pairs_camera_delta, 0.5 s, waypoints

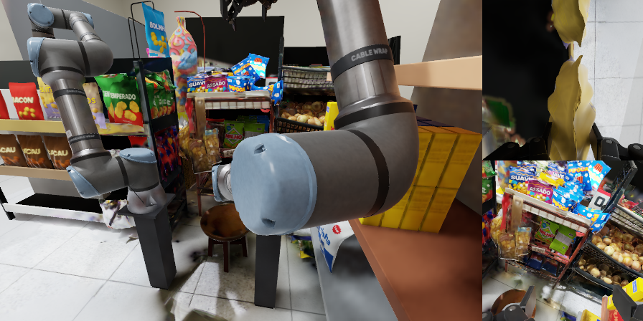R 24 -394 582, 7 24 97, 93 -36 2, 87. L -942 -386 1007, -10 95 30, -19 28 -94, 44. Camera 940, 0 -93 -38

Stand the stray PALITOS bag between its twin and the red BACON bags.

R: position x=+0 y=+0 z=+0 grip=+1 | L: position x=+3 y=-3 z=+9 rotation rx=-0.1 ry=-0.1 rz=+0.2 grip=-1
